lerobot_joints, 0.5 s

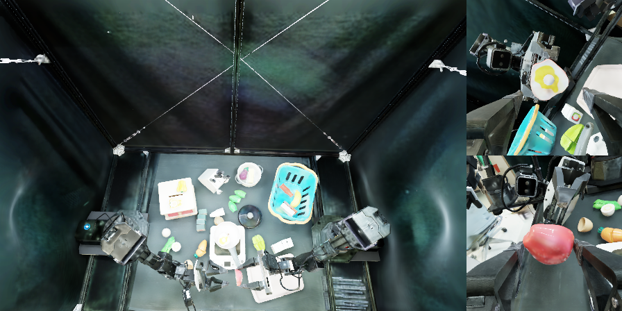R joints 30 4 52 25 -51 1, -170 -40 174, -20 97 -14, 95 16 -26, 54. L joints -33 26 45 -26 -82 70, -172 15 161, -13 -98 16, -49 -8 -87, 68. Camera -204 12 1250, 45 -1 -89, 2 -100 2
{"right_j1.pos": 30.0, "right_j2.pos": 4.3, "right_j3.pos": 51.6, "right_j4.pos": 25.1, "right_j5.pos": -51.4, "right_j6.pos": 1.0, "right_grip.pos": 79, "left_j1.pos": -32.7, "left_j2.pos": 25.8, "left_j3.pos": 44.8, "left_j4.pos": -25.8, "left_j5.pos": -82.2, "left_j6.pos": 70.3, "left_grip.pos": 100}

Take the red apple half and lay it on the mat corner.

{"right_j1.pos": 30.0, "right_j2.pos": 4.1, "right_j3.pos": 51.6, "right_j4.pos": 25.1, "right_j5.pos": -51.4, "right_j6.pos": 1.0, "right_grip.pos": 59, "left_j1.pos": -30.7, "left_j2.pos": 27.1, "left_j3.pos": 42.5, "left_j4.pos": -23.9, "left_j5.pos": -80.8, "left_j6.pos": 70.1, "left_grip.pos": 100}
